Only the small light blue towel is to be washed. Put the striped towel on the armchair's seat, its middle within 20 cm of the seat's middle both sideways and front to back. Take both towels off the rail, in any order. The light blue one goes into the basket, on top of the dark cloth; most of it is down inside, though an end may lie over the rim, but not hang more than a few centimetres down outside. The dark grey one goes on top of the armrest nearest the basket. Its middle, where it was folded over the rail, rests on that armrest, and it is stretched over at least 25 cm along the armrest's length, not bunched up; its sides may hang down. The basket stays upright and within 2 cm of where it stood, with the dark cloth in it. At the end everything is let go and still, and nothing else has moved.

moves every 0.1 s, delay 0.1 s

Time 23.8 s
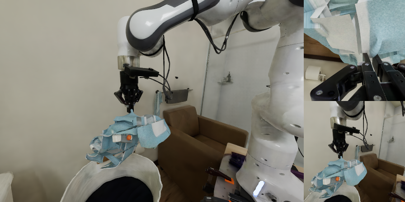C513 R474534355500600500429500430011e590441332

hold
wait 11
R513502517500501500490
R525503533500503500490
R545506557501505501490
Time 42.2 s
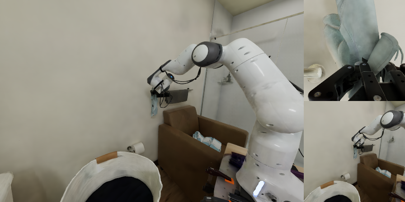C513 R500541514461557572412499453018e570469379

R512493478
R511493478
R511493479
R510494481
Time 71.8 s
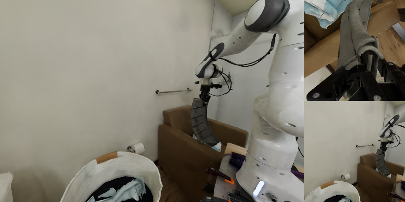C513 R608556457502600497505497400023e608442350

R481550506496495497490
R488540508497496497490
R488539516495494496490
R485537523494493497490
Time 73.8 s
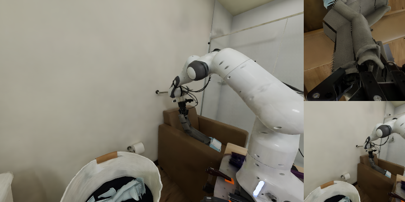C513 R581596484523595479537472411023e571481390

R473553522491488509490
R478547516492490508490
R479552515494493509490
R480557514496494510490
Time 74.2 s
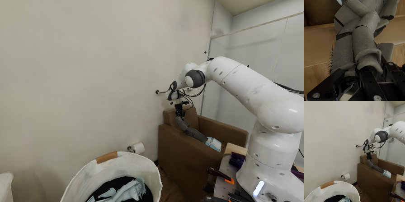C513 R575604491524595480546471416023e570491396

R482552509496496510490
R483554509497496511490
R484554509499497511490
R485552509499497511490
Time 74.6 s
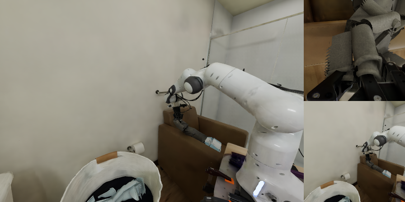C513 R571612495522596482550473418023e571499399

R489545505498498510490
R490542503498499510490
R490540502498499510490
R490540500498500510490
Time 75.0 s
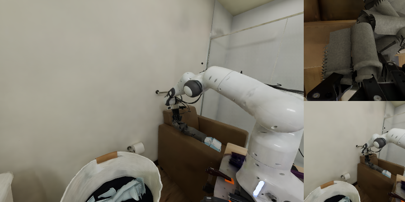C513 R569617498520597485553476419023e571503400

R490541498498500510490
R490541497497500510490
R490540496497500510490
R489540496497501510490
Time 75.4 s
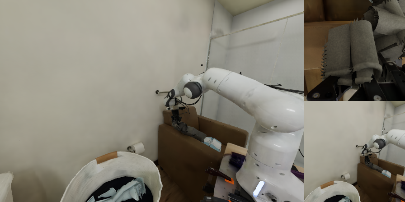C513 R569620500520597487554478419023e571505401

R490541496497501510490
R491541494497501509490
R493541493496501509490
R494540491496501509490e513520510
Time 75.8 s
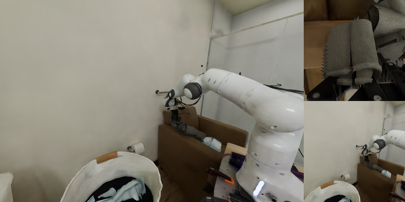C513 R567620501519597488555479419023e572506401

R495540490496502509490
R497539489495502508490
R498539488495502508490
R498539487495501507490
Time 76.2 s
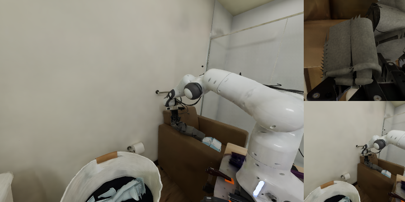C513 R566620502517598489555481419023e572507402

R498539486495501507490
R498539486495501506490
R498538486495501506490
R499538486495501506490
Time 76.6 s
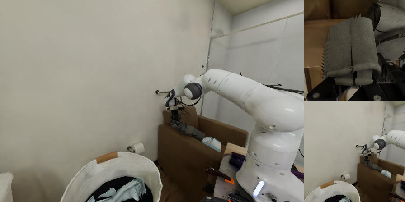C513 R566621502517598489555481419023e573507402

R499538486495501506490
R499538486495501506490
R499538486495501506490
R502525483494502505490
R506512480494503505490
R511490475492504504490
R516469469491505502490
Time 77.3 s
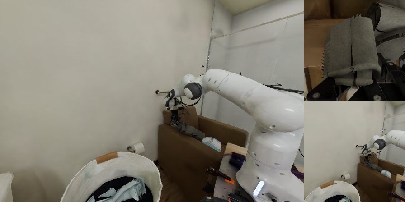C513 R567620502516598488555481419023e573504401

R521451464491507501490
R526440462492508500490
R530439456495510501490
R533442452497512502490
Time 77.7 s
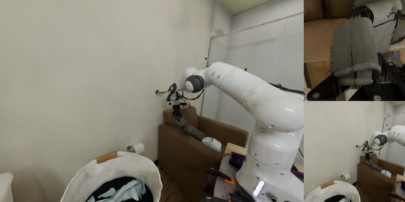C513 R571601498516597485550479416023e574492397

R535446447498514502490
R535448445499515502490
R533449446500515502490e525430455
R532450448502514503490e530434453
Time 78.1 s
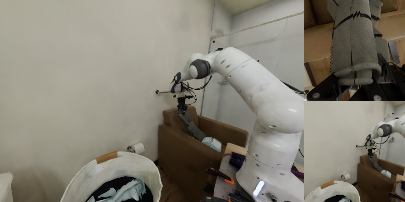C513 R581581488515598484538480410023e577473387

R530449451503514504490
R530448453504513504490
R529447455505513505490
R527446458506512506490
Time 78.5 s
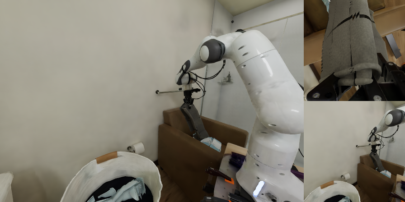C513 R591562479512598487525485404023e585457374

R526446460506512507490
R526445462507511507490
R524446465507511507490
R521447466506510507490
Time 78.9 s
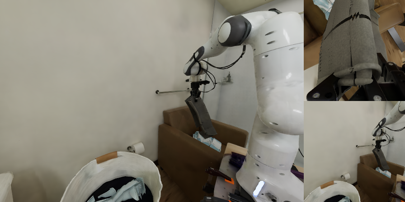C513 R600543471507600494514493401023e598446359

R516453470504508506490
R512458473502506505490
R510463477502504504490
R509467480501503503490
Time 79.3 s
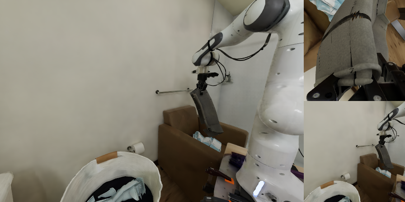C513 R606527464502600500506500400023e610441347

R505479485
R501491489
R499500493
R498504495
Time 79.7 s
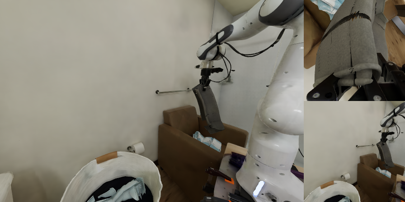C513 R608521461499600502504502400023e615440341

R498505496
R498504497
R499503498
hold
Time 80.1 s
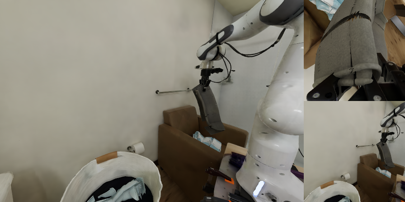C513 R607522460499600500505500400023e616440341

hold
R502500501
R502500501
R502500502
R502500502
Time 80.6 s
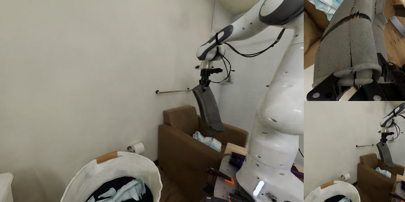C513 R607522460500600500505500400023e615440341

R501499502
R500499502
R500498502
R500498502
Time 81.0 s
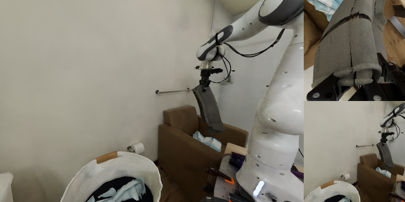C513 R607522460500600500504499400023e615440341

R500498502
hold
hold
hold
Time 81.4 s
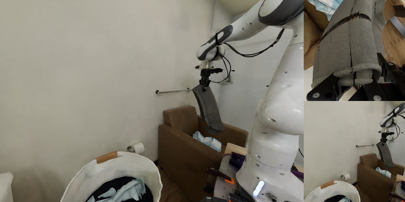C513 R607522461500600500504500400023e615440342

hold
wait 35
R499500496500498502490
R498501493499495503490
R497501487498490506490
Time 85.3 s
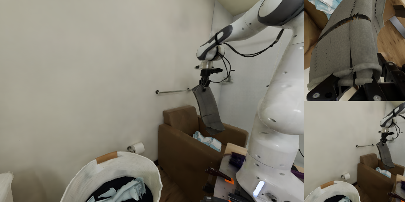C513 R607522460499600499506499400023e615440342

R496501483497487508490
R495501480497485510490
R495501478497484511490
R494502477498484511490
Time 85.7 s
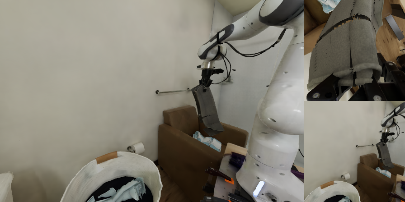C513 R606522457492600495520497402023e616440341

R493503476498484511490
R491504475497484511490
R490504475497484512490
R490504477497485511490
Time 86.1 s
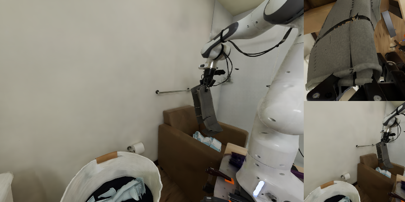C513 R606522451483598490536496407023e619440339

R491504479498486510490
R491504481498488508490
R492504486499492506490
R492504487499493506490
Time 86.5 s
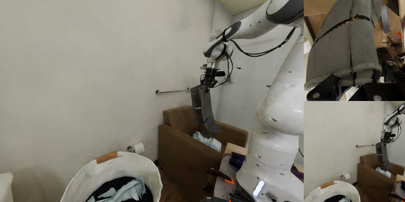C513 R605522447477596485548498412023e620440339

R492504486499493506490
R493504485498492507490
R493504485498492506490
R494503488499495505490
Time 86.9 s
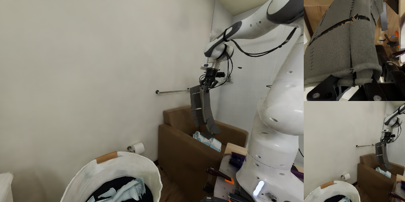C513 R604522444474595482554499416023e620441339

R494503491500497503490
R494503493
R495503493
R495503493
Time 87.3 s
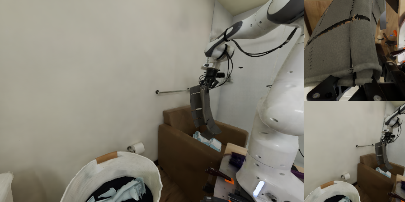C513 R604522444473595481556499417023e621441338

R495503494
R496503495
R498502497
hold
